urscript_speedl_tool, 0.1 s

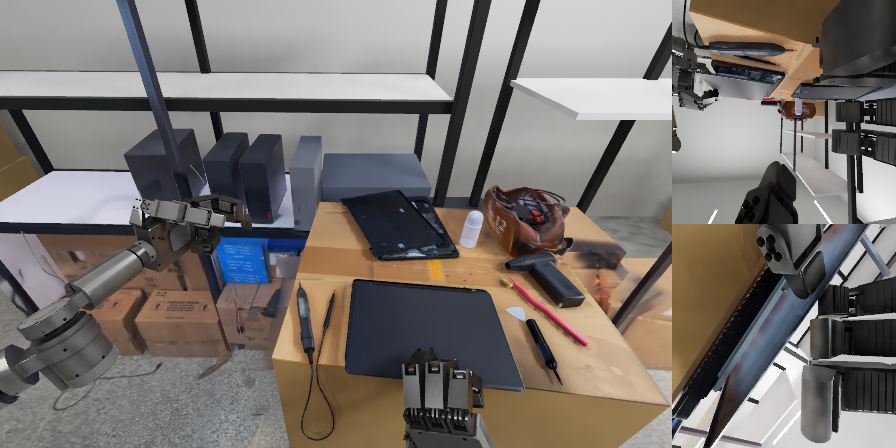R 155 484 294, 11 0 99, 0 100 0, 0, tips -61 -83 121, -59 -91 115, -31 -90 88, -6 -90 64. L -200 348 498, 97 -15 -18, 23 51 83, 53, tips -57 80 130, -65 137 125, -45 167 130, -11 105 33. Base. Camera 534, 0 58 81, 100 0 0

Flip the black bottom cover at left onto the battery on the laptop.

speedl(in_tool([0.002, 0.033, 0.000, 0.00, 0.00, 0.00]), a=5) # right
rq_move(255) # right
set_thumb([0.000, 0.000, 0.000]) # right
set_index([0.000, 0.000, 0.000]) # right
set_middle([0.000, 0.000, 0.000]) # right
set_ring([0.000, 0.000, 0.000]) # right
speedl(in_tool([0.000, 0.000, 0.000, 0.00, 0.00, 0.00]), a=5) # left
rq_move(144) # left
set_thumb([0.000, 0.000, 0.000]) # left
set_index([0.000, 0.000, 0.000]) # left
set_middle([0.000, 0.000, 0.000]) # left
set_ring([0.000, 0.000, 0.000]) # left
set_base([0.000, 0.000, 0.00])
